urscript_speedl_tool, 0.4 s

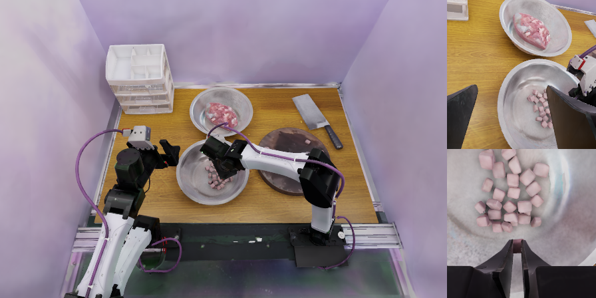R 6 884 391, -17 93 34, 88 -1 47, 9. L -195 717 417, 24 25 94, 94 -30 -16, 86. Camera 965, 0 87 50, 100 0 0

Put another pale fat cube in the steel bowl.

speedl(in_tool([0.001, -0.044, 0.050, 0.03, 0.01, -0.06]), a=5) # right
rq_move(255) # right
speedl(in_tool([0.000, 0.000, 0.000, 0.00, 0.00, 0.00]), a=5) # left
rq_move(0) # left
